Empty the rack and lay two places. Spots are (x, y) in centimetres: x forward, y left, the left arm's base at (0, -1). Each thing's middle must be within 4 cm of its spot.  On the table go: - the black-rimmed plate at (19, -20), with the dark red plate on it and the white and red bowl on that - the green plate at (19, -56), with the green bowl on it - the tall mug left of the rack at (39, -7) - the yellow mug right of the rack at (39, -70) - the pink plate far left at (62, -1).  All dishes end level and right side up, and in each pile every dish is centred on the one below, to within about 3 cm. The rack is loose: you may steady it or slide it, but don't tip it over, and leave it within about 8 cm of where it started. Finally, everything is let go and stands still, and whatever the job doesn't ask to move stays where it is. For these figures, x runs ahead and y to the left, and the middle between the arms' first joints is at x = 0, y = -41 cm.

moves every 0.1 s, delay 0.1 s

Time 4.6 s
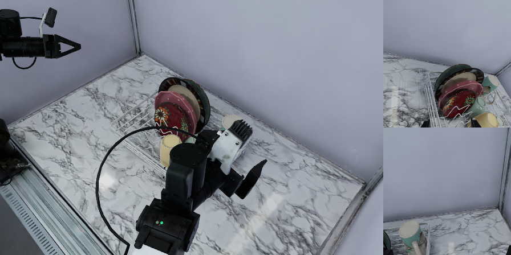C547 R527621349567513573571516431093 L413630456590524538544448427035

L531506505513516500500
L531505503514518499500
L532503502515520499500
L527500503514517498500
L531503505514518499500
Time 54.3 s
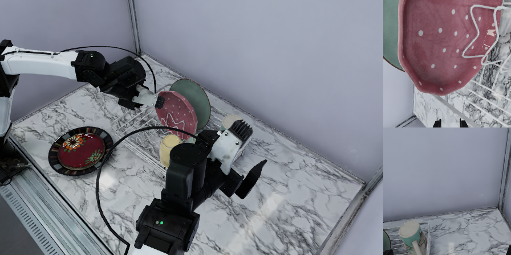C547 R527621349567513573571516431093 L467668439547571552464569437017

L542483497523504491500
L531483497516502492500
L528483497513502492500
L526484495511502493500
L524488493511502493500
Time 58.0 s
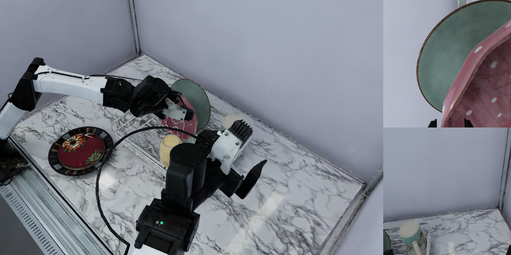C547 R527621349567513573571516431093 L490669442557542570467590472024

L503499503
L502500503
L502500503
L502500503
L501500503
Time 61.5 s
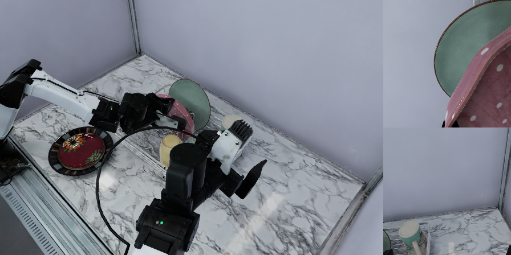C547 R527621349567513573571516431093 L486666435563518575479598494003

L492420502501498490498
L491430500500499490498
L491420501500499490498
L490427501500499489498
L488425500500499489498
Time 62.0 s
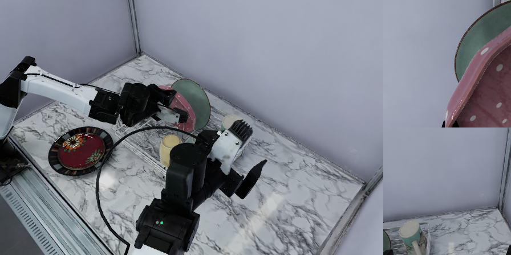C547 R527621349567513573571516431093 L487658435563518575478597495003

L487423500500499489498
L487429500500499490498
L486434500499499489498
L485442500499499489498
L486447500499499490498
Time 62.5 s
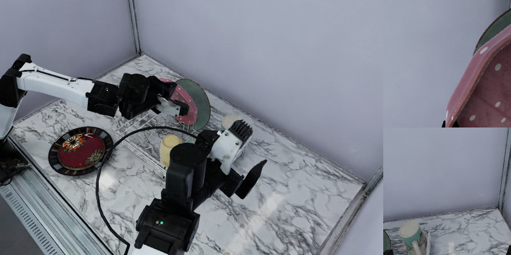C547 R527621349567513573571516431093 L488650435564517575478598496003

L486447500500499490498
L486448500500499490498
L486449501499499490498
L488453501499498490498
L492465501499498491498
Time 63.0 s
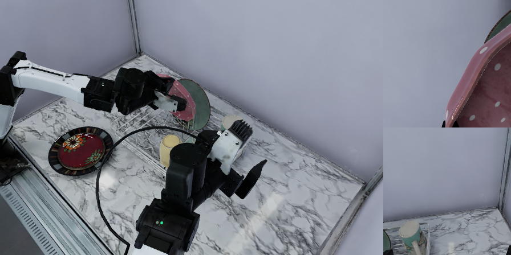C547 R527621349567513573571516431093 L486643435564516575481598495003

L497485501500498495498
L501506501
L505517500
L506517499
L506517499
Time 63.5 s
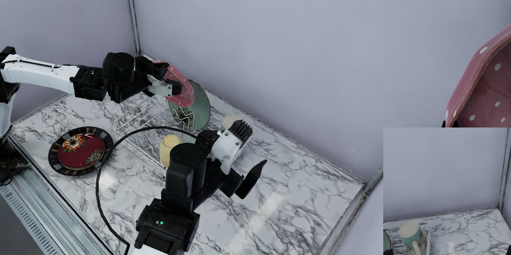C547 R527621349567513573571516431093 L483633436563511577489599495003

L506517499
L506517499
L505516499
L503514500
L501507500
hold
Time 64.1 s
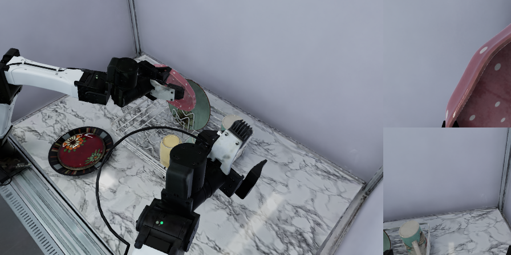C547 R527621349567513573571516431093 L484637436563512577487599495003

L500497500
L500497500
L500497500
L500497500
L500497500
L500497499
L500497499
L500497499
L500497500
L497496502498500497498
L494496504497499496498
L487494509493496492498
L480492513490494489498
L471489519486491485498
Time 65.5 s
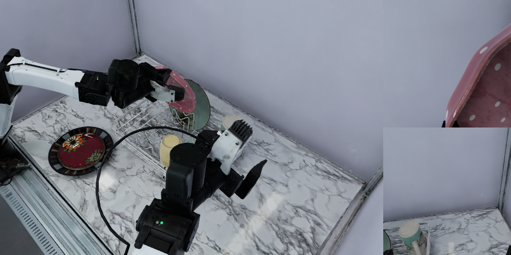C547 R527621349567513573571516431093 L484639436563513577488599492003

L462482527484488481498
L455476533482485479498
L452474536481483477498
L452478536481482477498
L453487533480482479498
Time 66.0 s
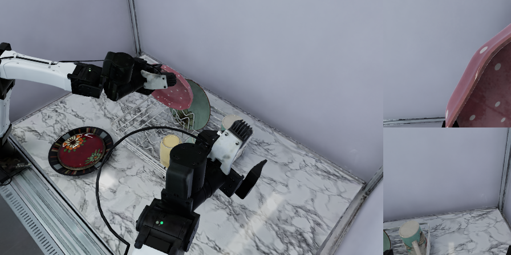C547 R527621349567513573571516431093 L476637443557517580509596473003

L455494532480483480498
L456499531480483481498
L456500531480482481498
L457500531480482480498
L458500529480483480498
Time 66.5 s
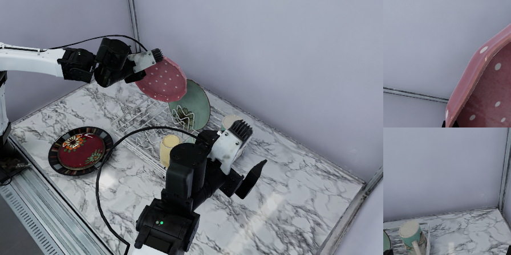C547 R527621349567513573571516431093 L464636454547525585535583457003

L459500528480483479498
L460500526480483479498
L461501525480483478498
L463503524480483478498
L464503524480482478498
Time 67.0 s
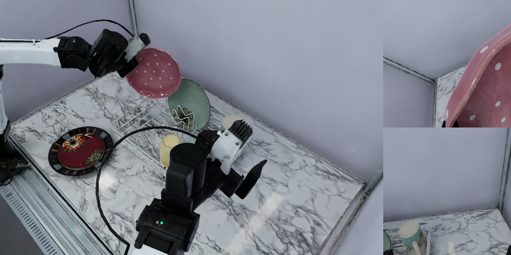C547 R527621349567513573571516431093 L454640464537536586558563449003

L465504524480482478498
L466505523480481479498
L468504522481481478498
L469503521482481478498
L471502520482480477498
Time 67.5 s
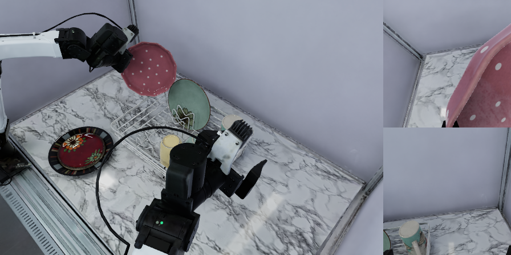C547 R527621349567513573571516431093 L445648474528549582578538451003

L472503520483480477498
L473505520483479477498
L475507519483479478498
L477510519483479479498
L478514518483478480498
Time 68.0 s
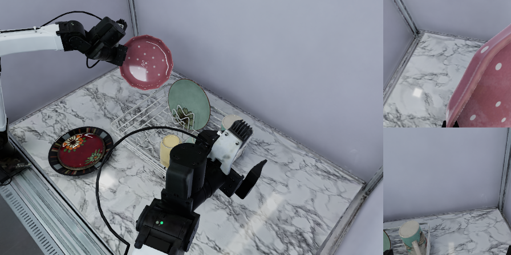C547 R527621349567513573571516431093 L438654482522560577593510465003

L480518518483478481498
L482522518482478482498
L485527518482478483498
L487533518482478484498
L489537517481477485498
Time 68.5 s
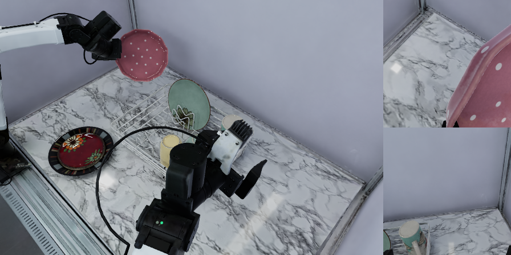C547 R527621349567513573571516431093 L432659490519570569598485488003

L490538517481477485498
L490538516481477485498
L491536516482477485498
L493536516482477485498
L494537516482476485498
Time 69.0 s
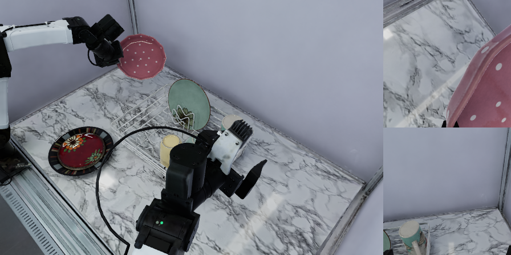C547 R527621349567513573571516431093 L429673496516580558594469517003

L497538516482476485498
L499537517483476485498
L501534517484476485498
L503533518484476485498
L505534518484476485498
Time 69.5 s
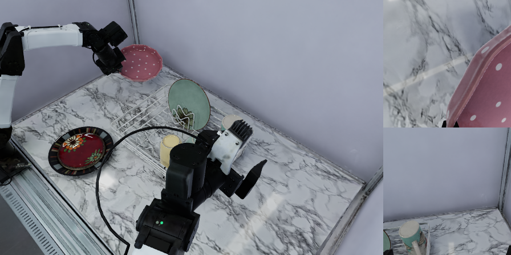C547 R527621349567513573571516431093 L427688502514589544580464548003

L505536518484477485498
L505537515485479487498
L504534511486482489498
L504523508490486491498
L505517505493490493498
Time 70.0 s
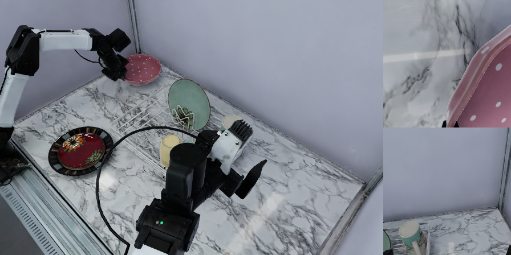C547 R527621349567513573571516431093 L428704508516594532561466571003

L504513504495493494498
L503513505496495495498
L500514504496496497498
L497516503497496499498
L495516502497497500498
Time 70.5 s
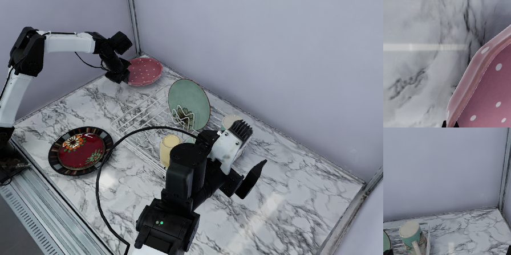C547 R527621349567513573571516431093 L431707509520593529555464576003

L495517500497498501498
L494519499497498501498
L492521497496498502498
L491522496496498502498
L491519496496498503498
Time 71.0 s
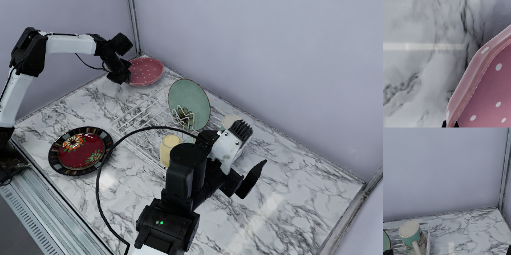C547 R527621349567513573571516431093 L432709510522593531553462576003

L491516497496498502498
L491513497496498502498
L491512497496499502498
L491512496496499502498
L491512496496499503498
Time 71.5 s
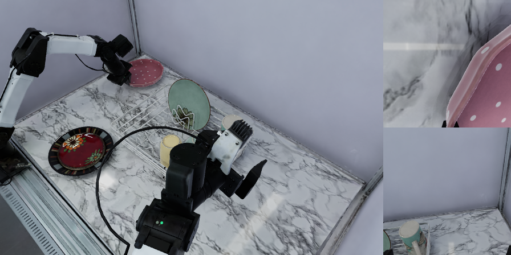C547 R527621349567513573571516431093 L432711510522593530553462576003

L491512497496499503498
L493509497497499502498
L495506497497499502498
L496502496
L497502496
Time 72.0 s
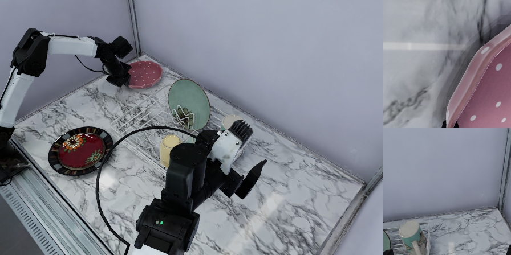C547 R527621349567513573571516431093 L430713510521593529552464577003

L497502496
L497502496
L497502496
L497502496
L497502496
L497502496
L497502497
L498502497
L499502498
L499502498
L499502498
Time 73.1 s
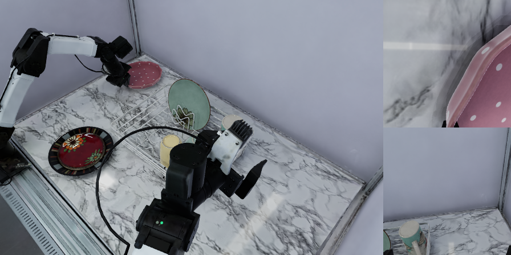C547 R527621349567513573571516431093 L430713510520594528552465578003

L499502499
L499502499
L499502499
L500502499
L500502499
L499502499
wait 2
L500502499500500500522
L500502499500500500522
L500502500500501500518
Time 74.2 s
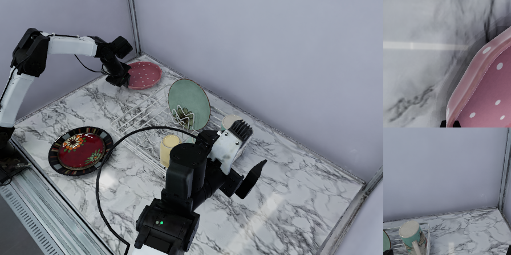C547 R527621349567513573571516431093 L429713509519594527552467579014

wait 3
L500498501
L500494500
L498486497
L498477496
L498468493503504500500
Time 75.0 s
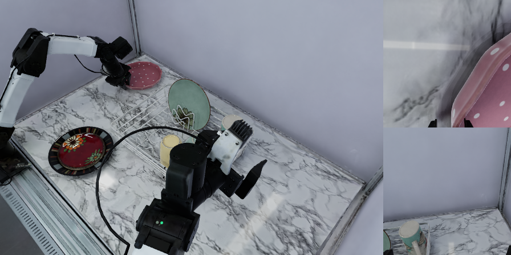C547 R527621349567513573571516431093 L429714509519595526552468579024

L500458491505506499500
L506450491509511498500
L510446491513516497500
L516450489516521498500
L520456488519525498500
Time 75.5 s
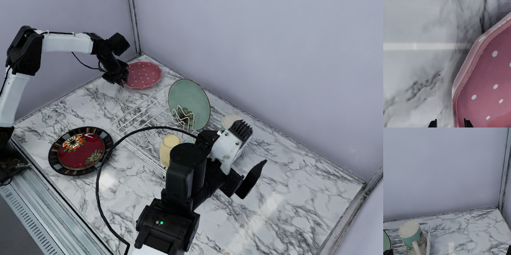C547 R527621349567513573571516431093 L428707506520594527558466574024

L524459491521526498500
L525458494522527497500
L526454497524527496500
L527451497524527495500
L527450496525527495500
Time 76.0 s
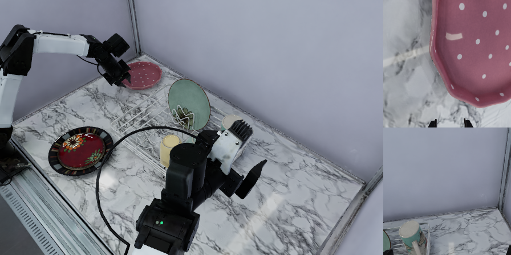C547 R527621349567513573571516431093 L433702499528590533577458549024

L529449496525527495500
L529450495525527495500
L529450495524527495500
L528450494524527495500
L528449492524527494500
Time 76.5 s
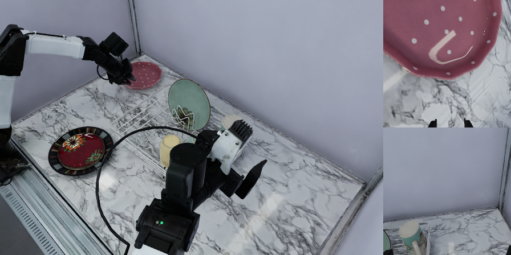C547 R527621349567513573571516431093 L440695496540583538587452514024

L529449490523528494500
L531449488523529493500
L532449488523529493500
L531450487523529493500
L531450486522530492500
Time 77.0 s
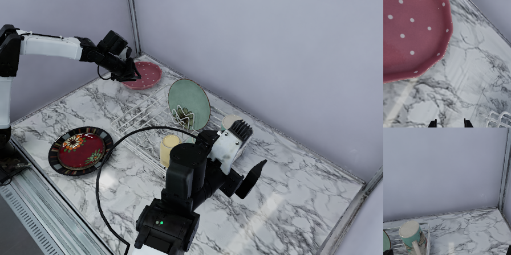C547 R527621349567513573571516431093 L447690493550577540586453483024

L531450485522530492500
L531450484522530492500
L531451483523530492500
L532450482523530491500
L533450482523530490500
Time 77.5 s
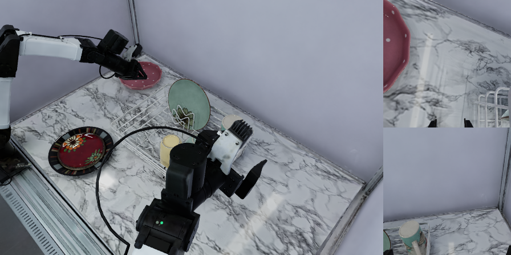C547 R527621349567513573571516431093 L454685488563571533574460446024

L533450483523530490500
L534451483523530490500
L535453483523530490500
L537455483523530489500
L537462482522531490500
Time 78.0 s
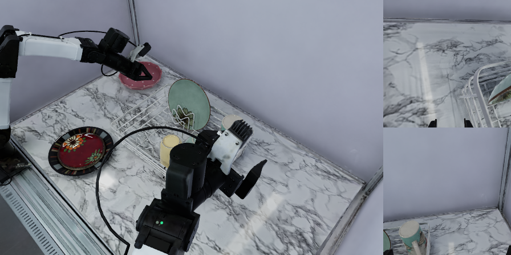C547 R527621349567513573571516431093 L461680483573565523552471420024

L536471482522531492500
L536477481521531492500
L534480480521530493500
L532480480520529492500
L530480481518527492500
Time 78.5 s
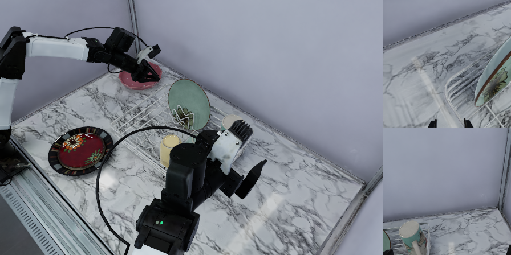C547 R527621349567513573571516431093 L469678479579561511526484405024

L526481483516524493500
L523481485514520493500
L519483485512518494500
L517484485510516494500
L517484486509515494500
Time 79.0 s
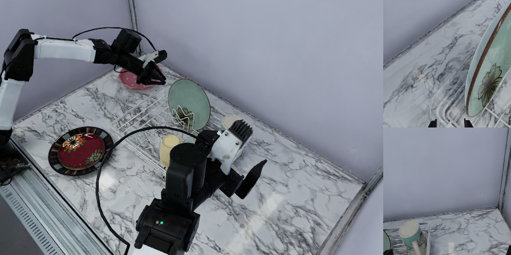C547 R527621349567513573571516431093 L476679475581558501501499400024

L516485487508513494500
L516485487508513494500
L514483489507510494500
L512481490505508494500
L511480491504506494500
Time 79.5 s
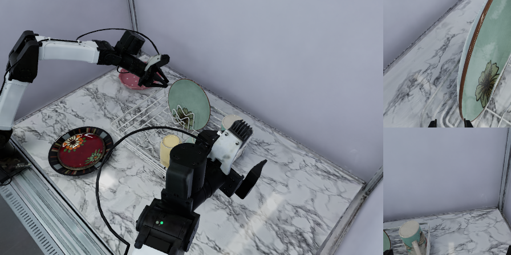C547 R527621349567513573571516431093 L478681474581558496492505400024

L510479492503505494500
L510479493503505494500
L510479493503505494500
L509481493503504495500
L506488495502503497500
